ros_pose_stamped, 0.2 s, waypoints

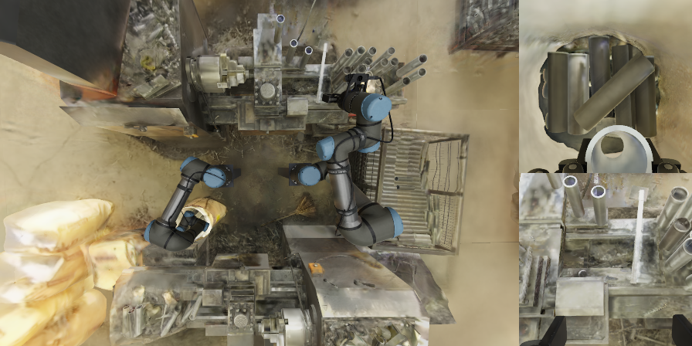R 380 -335 1344, 49 1 -87, 0 -100 -1, 87. L -444 650 514, -7 5 -100, 64 77 0, 45. Camera 64 28 2137, -4 -1 -100, -2 -100 1
right_pose: {position: {x: 0.3798, y: -0.3352, z: 1.3442}, orientation: {x: -0.967, y: 0.001, z: -0.256, w: 0.004}}
right_gripper: {position: 0.0873}
left_pose: {position: {x: -0.4444, y: 0.6500, z: 0.5142}, orientation: {x: -0.339, y: -0.940, z: -0.014, w: 0.040}}
left_gripper: {position: 0.0446}

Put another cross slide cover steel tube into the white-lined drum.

right_gripper: {position: 0.0874}
left_pose: {position: {x: -0.4437, y: 0.6492, z: 0.5143}, orientation: {x: -0.339, y: -0.940, z: -0.013, w: 0.039}}
left_gripper: {position: 0.0109}
